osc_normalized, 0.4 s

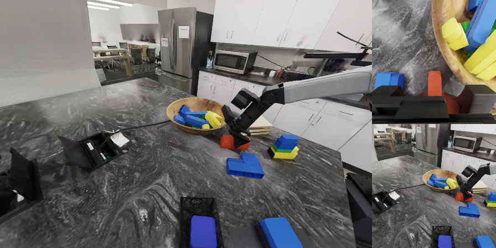R 473 -86 29, 40 12 -91, 28 -96 -1, 52. Camera 570 393 427, 24 -78 -58, -95 -32 4

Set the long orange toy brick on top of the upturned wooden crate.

[0.002, -0.004, 0.000, -0.005, 0.001, -0.003, 0.68]
